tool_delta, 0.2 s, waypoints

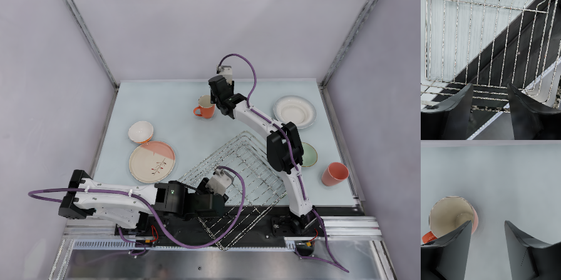R 31 790 713, -1 48 88, 100 3 -1, 44. L -14 773 219, 45 78 44, 72 -2 -69, 46. Camera 955, -2 86 52, 100 2 0

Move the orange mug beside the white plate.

R520486508499508500501 L501536492499502501499
